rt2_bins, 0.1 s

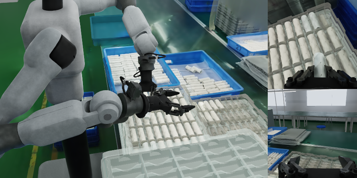R 418 -334 380, 94 25 -23, 26 -97 0, 89. L 334 -151 205, -8 -53 -84, -92 37 -15, 24. Camera 85 -1005 926, 18 80 -57, 98 -21 0

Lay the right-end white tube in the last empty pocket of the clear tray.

0 128 128 128 128 128 128 0 124 119 127 123 133 133 203
